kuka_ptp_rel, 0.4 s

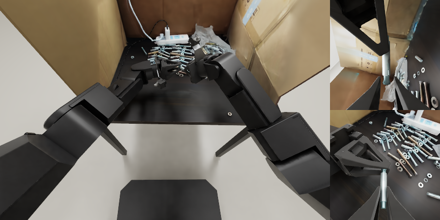R joints -27 16 31 -91 -29 4 59, 631 -64 147, 60 43 -67, 59 -81 0, 10. L joints 43 -6 -45 35 -46 11 61, 672 -34 125, 20 -98 7, -21 -11 -97, 20. Torso joints 60. Base. Camera 220 25 555, 50 0 -87, -1 -100 0

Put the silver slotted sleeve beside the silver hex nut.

R: PTP_REL {A1 0.00, A2 0.00, A3 0.01, A4 -0.02, A5 0.00, A6 0.00, A7 0.08}
R: GRIP(0.0)
L: PTP_REL {A1 0.00, A2 0.00, A3 0.00, A4 -0.04, A5 0.00, A6 0.07, A7 0.07}
L: GRIP(0.0)
